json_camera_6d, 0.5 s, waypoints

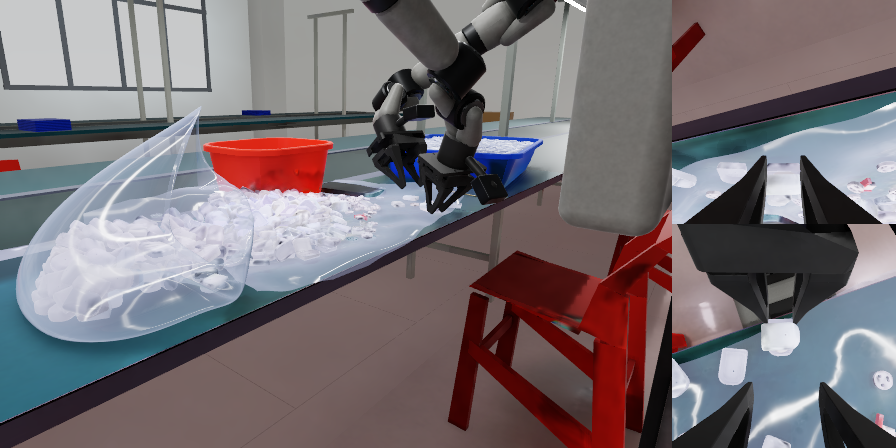R 141 -80 848, 30 90 -31, -87 13 -47, 41. L 178 -32 801, -18 80 57, -87 14 -47, 21. Camera 213, 0 -96 -27
{"right": {"position": [0.141, -0.080, 0.848], "rotation": [0.387, -0.417, -0.823, -0.871, 0.129, -0.475], "gripper": 0.041}, "left": {"position": [0.178, -0.032, 0.801], "rotation": [0.458, 0.581, -0.673, -0.871, 0.140, -0.471], "gripper": 0.021}}

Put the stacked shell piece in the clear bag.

{"right": {"position": [0.144, -0.083, 0.855], "rotation": [0.444, -0.359, -0.821, -0.846, 0.132, -0.516], "gripper": 0.041}, "left": {"position": [0.096, -0.058, 0.720], "rotation": [0.537, 0.395, -0.746, -0.839, 0.153, -0.523], "gripper": 0.011}}
